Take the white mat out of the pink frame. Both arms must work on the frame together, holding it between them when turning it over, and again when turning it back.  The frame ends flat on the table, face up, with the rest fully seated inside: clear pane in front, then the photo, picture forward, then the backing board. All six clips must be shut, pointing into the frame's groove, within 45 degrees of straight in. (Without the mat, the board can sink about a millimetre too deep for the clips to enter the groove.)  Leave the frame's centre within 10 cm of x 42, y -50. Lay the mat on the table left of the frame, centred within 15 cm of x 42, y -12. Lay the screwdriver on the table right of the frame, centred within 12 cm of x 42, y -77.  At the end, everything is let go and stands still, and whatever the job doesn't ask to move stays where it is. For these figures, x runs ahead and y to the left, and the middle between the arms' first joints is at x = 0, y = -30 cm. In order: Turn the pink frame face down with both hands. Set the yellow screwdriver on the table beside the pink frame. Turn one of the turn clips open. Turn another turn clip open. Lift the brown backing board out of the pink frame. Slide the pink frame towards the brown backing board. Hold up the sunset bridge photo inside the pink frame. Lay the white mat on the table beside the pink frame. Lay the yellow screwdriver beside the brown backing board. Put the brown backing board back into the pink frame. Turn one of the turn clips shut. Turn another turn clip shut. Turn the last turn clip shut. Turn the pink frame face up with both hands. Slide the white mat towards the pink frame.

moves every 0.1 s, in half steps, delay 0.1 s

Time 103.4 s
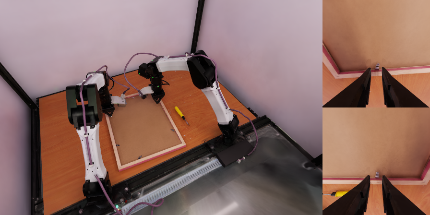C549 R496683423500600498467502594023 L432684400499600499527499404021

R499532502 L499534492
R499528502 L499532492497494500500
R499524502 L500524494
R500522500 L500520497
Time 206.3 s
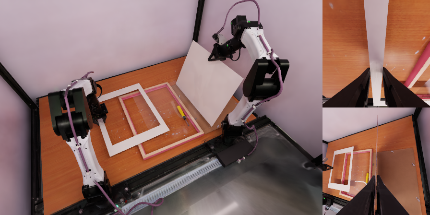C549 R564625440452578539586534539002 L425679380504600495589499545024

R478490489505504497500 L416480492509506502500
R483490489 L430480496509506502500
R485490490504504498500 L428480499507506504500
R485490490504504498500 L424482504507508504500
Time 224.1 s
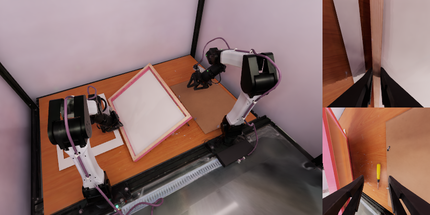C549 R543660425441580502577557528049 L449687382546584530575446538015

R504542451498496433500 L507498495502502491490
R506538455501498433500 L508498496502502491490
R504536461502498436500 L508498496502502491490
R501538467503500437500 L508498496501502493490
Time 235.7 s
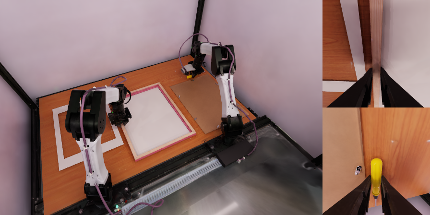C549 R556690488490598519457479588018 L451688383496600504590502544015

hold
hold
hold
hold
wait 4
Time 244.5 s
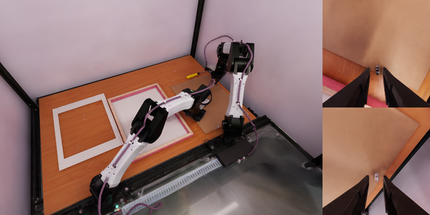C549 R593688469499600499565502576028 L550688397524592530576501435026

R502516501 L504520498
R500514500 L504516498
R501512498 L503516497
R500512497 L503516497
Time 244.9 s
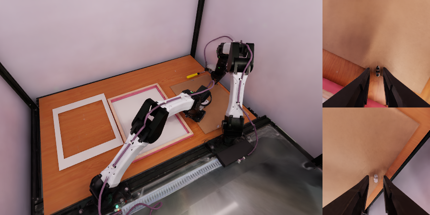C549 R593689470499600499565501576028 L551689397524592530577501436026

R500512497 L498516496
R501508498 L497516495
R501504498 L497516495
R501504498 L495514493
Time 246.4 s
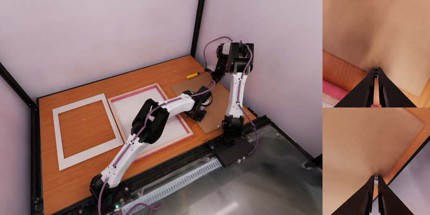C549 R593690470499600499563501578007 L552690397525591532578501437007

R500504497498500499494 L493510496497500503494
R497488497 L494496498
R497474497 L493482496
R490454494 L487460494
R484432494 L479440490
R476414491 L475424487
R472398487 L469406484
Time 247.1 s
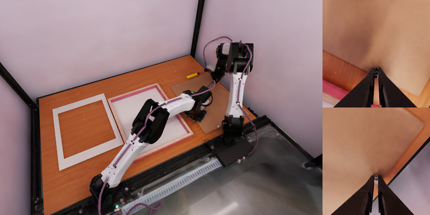C549 R593689470500600499562501578007 L552689397524592531578501438007

R480404486 L470408486
R490412487 L475412489
R499418492504506501494 L481424495
R501420496507506501494 L486430498
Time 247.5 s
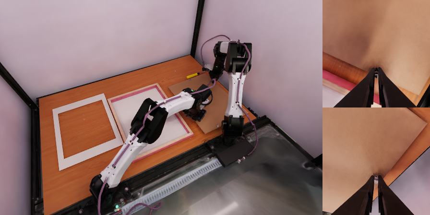C549 R589687468499600495560504580007 L550686395523593529578501437007

R501420498508506499494 L486432501
R501420498508506499494 L487432500
R503424500508506499494 L489436501
R503436503510506501494 L493448499
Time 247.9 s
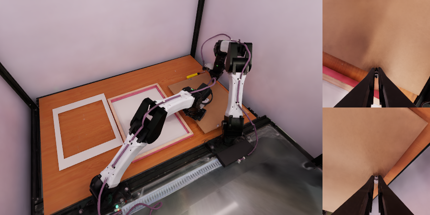C549 R589684468499600495561504579007 L549683394523593529578501437007

R502458507508504499494 L496466502
R501486508506502500494 L499486502
R499504510 L502500504
R501512511 L502506504
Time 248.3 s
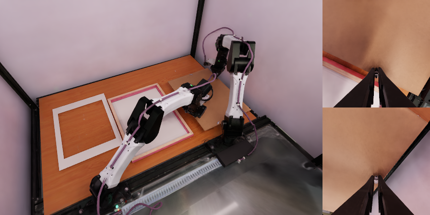C549 R589676467500600497563502578007 L548677394523592531578502437007

R501512511 L503504503
R501510508 L503504503
R500510506 L503504503
R500510506 L503504503
R499510507 L503504503
R500510506 L504504501
R500510506 L504504501
R500510506 L504504501
R500510506 L503504500
R500510506 L503504500
R500510506 L503504500
R500508506 L503504500
R500506506 L503504500
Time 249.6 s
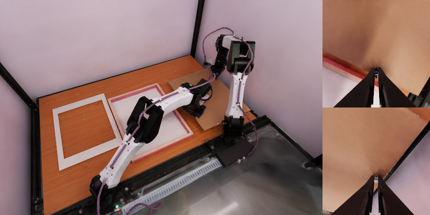C549 R589676467500600497563503578007 L548677394523592531578502437007

R500504506
R502502504
R500500506
R502500504
R471498494 L475498489500496500494
R443498484 L446498481500494500494
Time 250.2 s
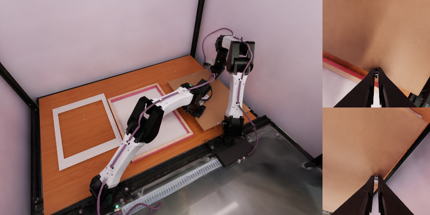C549 R589677467499600497563503578007 L548678395523592531578501437007

R426496477 L427494472500492500494
R412480468502502501494 L409474468499482502494
R419464466503506503494 L409466471502476501494
R432454469507508501494 L419466479506472500494
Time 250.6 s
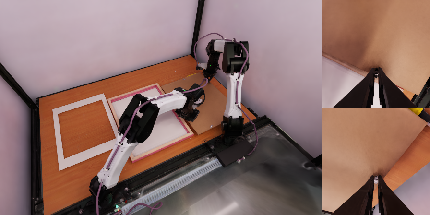C549 R576683464498600495560505580007 L538682390521593529580501440007

R434452470509510502494 L416466482508464499494
R428454471509510502494 L412468481507458501494
R448460478507510501494 L432470487507464501494
R447464479506510502494 L431472486507462501494
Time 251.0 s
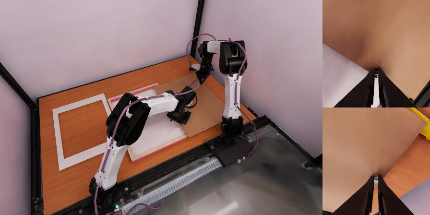C549 R565681460497600496560505580007 L527680386516593532587502451007

R447464476506510502494 L426474485509458502494
R436466467503510503494 L413474482509452502494
R435462466505510504494 L407470480509448502494
R433462468505512504494 L407470480510446503494
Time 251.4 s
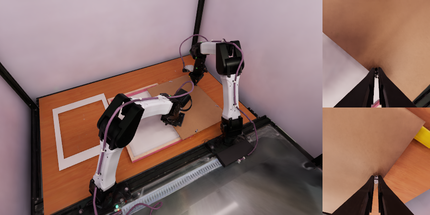C549 R554681457496600497560505580007 L517680382509593535594503467007

R436464467505512504494 L409472481510444503494
R436466467503512503494 L409472481510444503494
R435466466503510503494 L406472481510444503494
R433466465503510503494 L402474480512444505494
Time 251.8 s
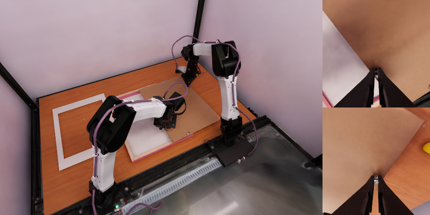C549 R543681453494600497561505579007 L506679378499593537599505489007

R429466464503510503494 L399474480512444505494
R426466464503510503494 L395474479513446506494
R422466463503510503494 L392474477513446506494
R442466470502508501494 L413474485513458506494
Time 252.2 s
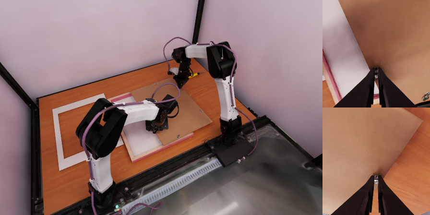C549 R530681448493600499562506579007 L494679374489592537599507512007

R439466473502508501494 L412474486512464505494
R435468472500508500494 L409478487512468505494
R433472468498508499494 L405480483512468505494
R426478464497508497494 L403484476509474505494
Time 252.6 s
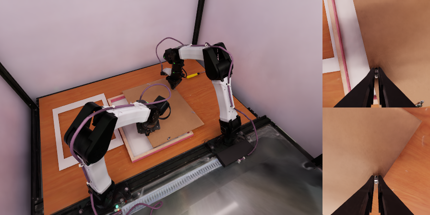C549 R519678445490600501562505578007 L482677371481591537595508529007

R436482462495508496494 L410486477507482504494
R446484465494508495494 L419488479506488502494
R463484469494508495494 L433488486506492502494
R478492476495508493494 L452498491506498502494
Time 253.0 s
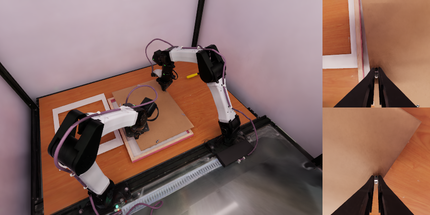C549 R506678441488599502561505579007 L469676367477591535592509539007

R490502478494508492494 L464506496506500502494
R495506481494508492494 L471512497506502502494
R497506485492508494494 L472510500506500502494
R499502486494506495494 L473506501507500504494
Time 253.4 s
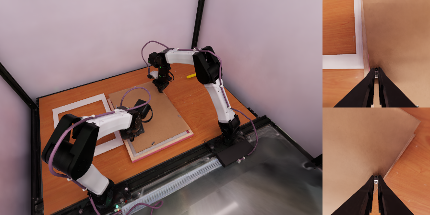C549 R502680439489599502562505578007 L465678365477591535592508539007

R499498486494506495494 L473504501507500504494
R497500487495504496494 L470504501508500506494
R496502489495504496494 L467504501506500508494
R496502489495504496494 L469500503508498509494
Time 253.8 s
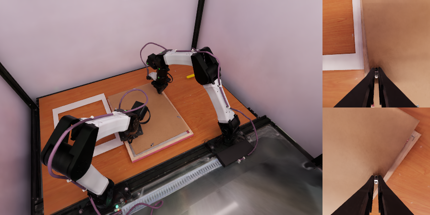C549 R500681439490600502563504578007 L464680364480592535592505539007

R499498489495504496494 L471496504507498511494
R501496490495504496494 L471492504508498512494
R502492491497504497494 L471492504508498512494
R502492491497504497494 L471492504508498512494
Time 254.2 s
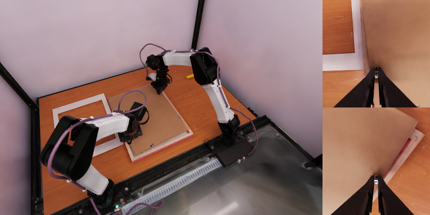C549 R500682438491600502563504578007 L464681364481592534592504538007

R502492491497504497494 L471490504507498514494
R504492493495504496494 L474490507508498512494
R508494494495504496494 L476490506508496512494
R509496492495504496494 L481492505507498511494
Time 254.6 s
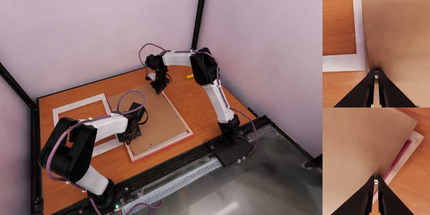C549 R498682438490599503563504577007 L462681364480591536592505538007

R515500489494502495494 L487496503504498508494
R516502487494502495494 L490498502502498507494
R516502487494500495494 L496500502
R516502490495500493494
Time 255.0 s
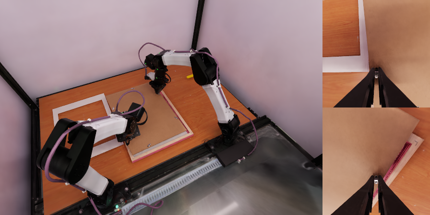C549 R497681438488599503564505577007 L460680364477590538592507539007

R515502492495500493494
R515502492495500493494
R512502492497500495494
R509502495
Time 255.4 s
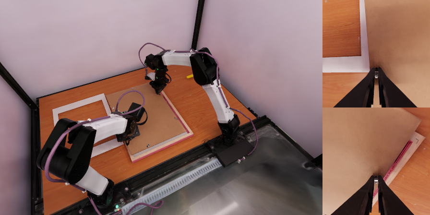C549 R498681438490599502564505576007 L460680364476589538592508539007

R505500497
hold
hold
hold
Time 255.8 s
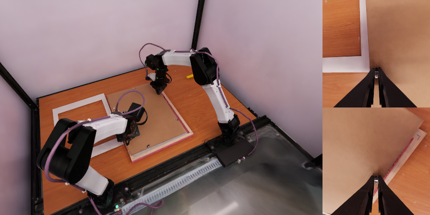C549 R499681437491600501564505576007 L460680364476589538592508539007

R504500498 L508502496
R509500495 L514502496
R514500493 L519500493
R518500491 L522500492
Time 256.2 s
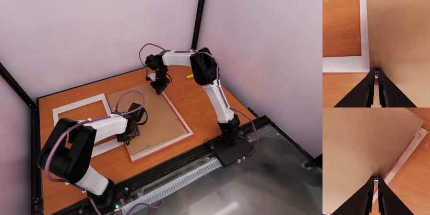C549 R500682436492600500565505576007 L460681364476590537591508540007

R517490496 L524496494
R514482502506498508494 L524494496
R513476503509498508494 L523492498
R513478503509498508494 L525492498
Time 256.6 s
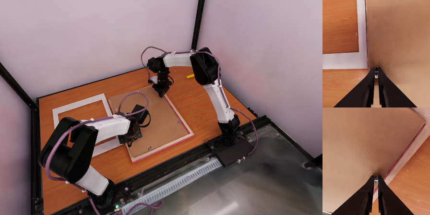C549 R504684434495600497565506576007 L462681362475590536592509539007

R513480503508498509494 L525492498
R513480503506498508494 L527492496
R509484505508496506494 L524496499
R502486507506496505494 L518500500500498494494
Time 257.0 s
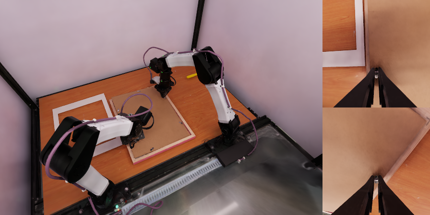C549 R506684433495600497565505575007 L465681361475589537592509539007

R500490506507496504494 L516506500499498492494
R499494507506496502494 L516510500499498492494
R500500506506496500494 L516516500499500489494
R502504504504496498494 L515524497497500487494
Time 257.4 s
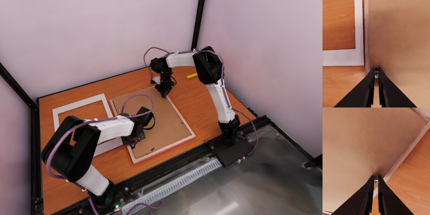C549 R507684433495600498565505575007 L466682361475589537591509540007

R502510504 L515530494496502486494
R500514503503496497494 L519532493494502485494
R496516502 L519528493494502485494
R494520500 L516528490493502486494
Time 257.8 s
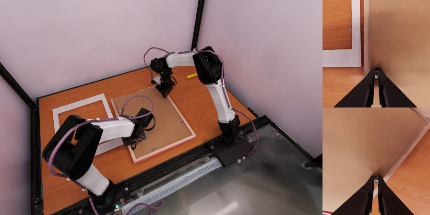C549 R509684433498600499566502575007 L466684362477589539591506541007

R492524501500496500494 L515530489493502486494
R489524501 L512530489492502485494
R485522503 L509526489492502488494
R481518505 L506520492492502488494
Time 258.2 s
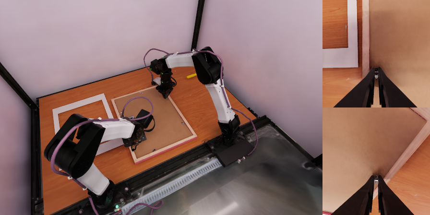C549 R509686433501600498566501575007 L467687362479590539591504541007

R479512506 L505516491492502491494
R481510507503498505494 L505514491494502492494
R481508510503498505494 L505512491494502492494
R481506510503498505494 L505512491494502492494
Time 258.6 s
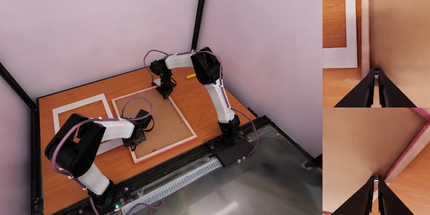C549 R510687433501600497566501575007 L467687362480590538591504540007

R481506510503498505494 L505512491494502492494
R482504509506498505494 L506512490494502492494
R485502508506498505494 L505510491495502493494
R486502507505498504494 L505510491495502493494
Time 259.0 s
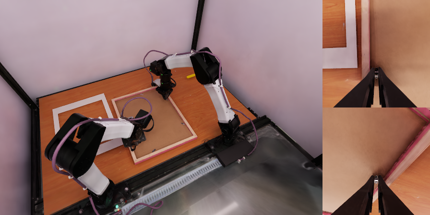C549 R509688433502600496566502576007 L467688361480590538592503540007

R486502507505498504494 L506510490495502493494
R486502507505498504494 L506510490495502493494
R486500507505498504494 L506510490495502493494
R486500507505498504494 L506510490495502493494
R486500507505498504494 L506510490495500493494
R493500502505502504494 L501510493495504493514
R498500499503506505494 L497510497495508493500
R500500497502506504494 L498510496479508488500
R505500497500506503494 L505510494464506480491
R507500495 L508510491450504476490
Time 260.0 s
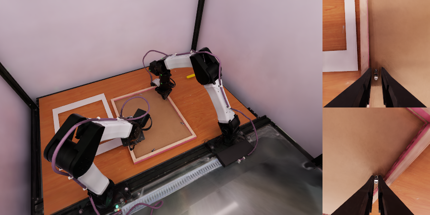C549 R508688433501600498565501576007 L466688363482591537592502539018

R507500495 L512510486444504474493
R507500495 L516510477441506471500
R507500495 L519510474439506470500
R507500495 L519508474455506476491
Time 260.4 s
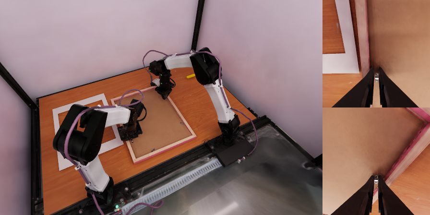C549 R508688433500600499565501576007 L464688365490598515592503540009

R507500495 L520508473469506481491
R508500496 L516508472482504487500
R508500496 L514508470483504489500
R507500495 L515508473485502490500
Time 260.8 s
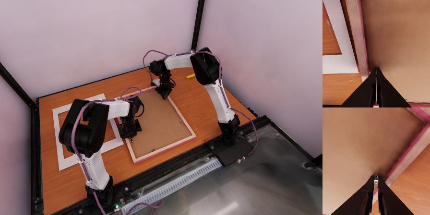C549 R508688433500600499566501575007 L465688365495600506593502538000

R508500496 L515506473485502490500
R508500496499492502494 L513506472484518491500
R508500496499480502494 L513504472484534491500
R508500496499470502494 L513504472482548493500
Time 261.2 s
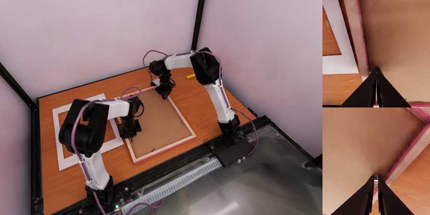C549 R508688433500600499565501576007 L465688365495600506594502535000

R508500496500462500494 L512504473484556494500
R508500496500458500494 L512504473484560494500
R508500496500456500494 L512504473484562494500
R508500496499456502494 L513504472484564494500
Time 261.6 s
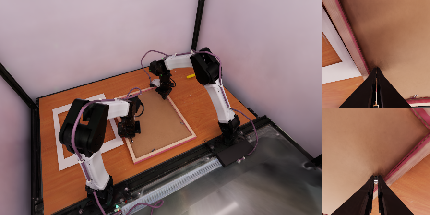C549 R508688433500600499552501585007 L465688365495600505599504511000

R508500496499454502494 L512504473484564494500
R508500496499454502494 L513504472484564494500
R508500496500454500494 L512504473485564493500
R508500496500466500494 L512504473485548493500
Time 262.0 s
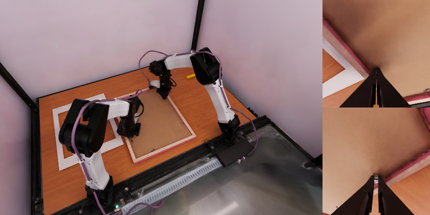C549 R508688433500600499534501594007 L465688365495600505598506482000

R509500495499478502494 L513504475485530493500
R509500495497488500494 L513504475486516491500
R509500495497492500494 L513504475486508491500
R509500495 L513504475486504491500
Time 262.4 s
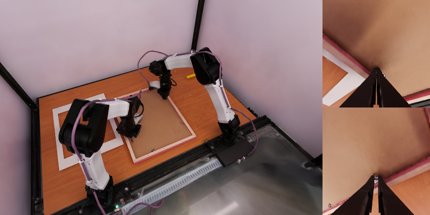C549 R508688433500600499524501597007 L464688364495600505594506467000

R509500495 L513504475486502491500
R509500495 L513504475486502491500
R509500495 L513504475486500491500
R509500495 L512504476488500493514
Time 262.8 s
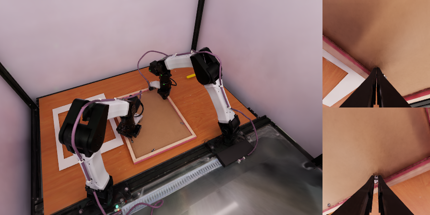C549 R508688433500600499523501597007 L464688364496600504594506466000

R509500495 L512504476488500493512
R509500495 L512504476488500493511
R511500496 L511506478490500494500
R513500497 L511506478490500494500
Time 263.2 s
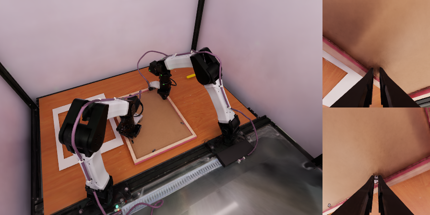C549 R508688433500600499522501597007 L465688364497600503594504466011

R513500497 L511506478491500495500
R511500496 L513480475491500495518
R511500496 L515456473491500495518
R511500496 L510458472491500498512
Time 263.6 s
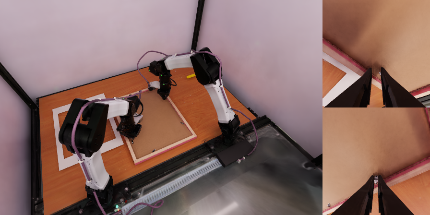C549 R507688433500600499522501598007 L466688363500600501594501466023

R513500497 L496462486
R513500497 L494468500505498507500
R513500497 L494474510508498506500
R511500496 L496476523515498504500
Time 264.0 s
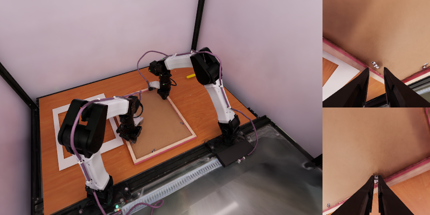C549 R507688433499600499522501598007 L467685357501600491594496466029

R509500495 L500478537522498502500
R509500495 L504478542523498501500
R509500495 L506480539521498500500
R509500495 L509486533517500499500
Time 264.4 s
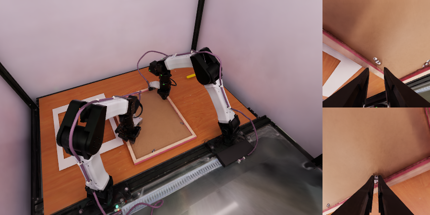C549 R507688433499600499521501598007 L465684357499600492594498466029

R509500495 L506494521510500498500
R509500495 L504500511
R509500495 L502502504
R509500495
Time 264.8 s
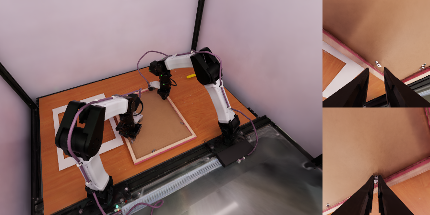C549 R507688433499600500521501598007 L466682360499600498594500466029

R509500495
R509500495
R509500495
R507500495 L500512497499508502500
R505500497 L501520498499516502500
R505500497 L501526498499520502500
R505500497 L501532496496524502500
